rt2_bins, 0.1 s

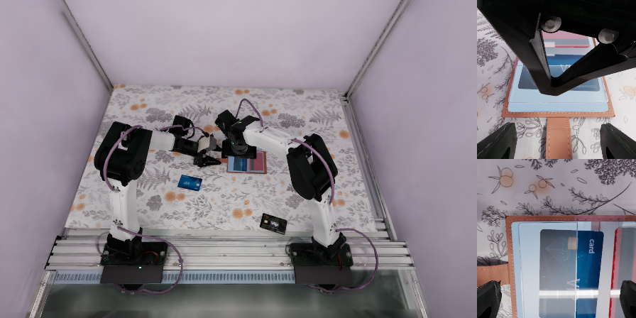R 362 -31 53, 25 -2 -97, -2 -100 1, 81. L 361 49 40, -2 -90 -44, -100 2 1, 58. Camera -110 4 850, 49 -4 -87, 0 -100 4

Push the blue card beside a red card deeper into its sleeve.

0 128 128 125 128 128 128 32 128 128 128 128 128 128 97
